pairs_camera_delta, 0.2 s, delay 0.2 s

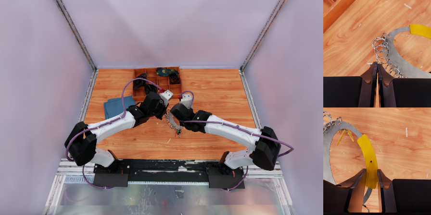R 124 58 894, -3 -25 97, 99 -16 -1, 18. L 20 19 914, 60 -18 78, 70 59 -40, 3. Camera 944, -1 -51 -86

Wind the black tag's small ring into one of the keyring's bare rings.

R: position x=-3 y=+3 z=+0 rotation rx=-0.6 ry=-0.4 rz=-0.7 grip=-18 | L: position x=-4 y=+3 z=+3 rotation rx=-0.4 ry=-1.3 rz=+0.1 grip=-3
